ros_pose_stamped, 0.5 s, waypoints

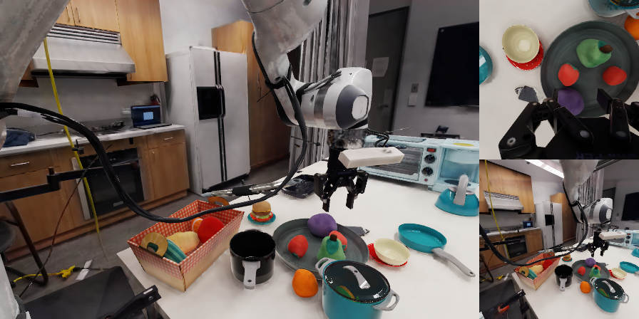R 678 -30 135, 0 3 -100, -89 46 2, 66. Camera 117 -318 433, 60 75 -26, 78 -63 -3
pose: {position: {x: 0.6779, y: -0.0298, z: 0.1346}, orientation: {x: -0.518, y: 0.855, z: 0.012, w: 0.005}}
gripper: {position: 0.0664}

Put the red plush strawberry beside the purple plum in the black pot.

pose: {position: {x: 0.6818, y: -0.0337, z: 0.0423}, orientation: {x: -0.520, y: 0.854, z: 0.002, w: 0.002}}
gripper: {position: 0.0663}
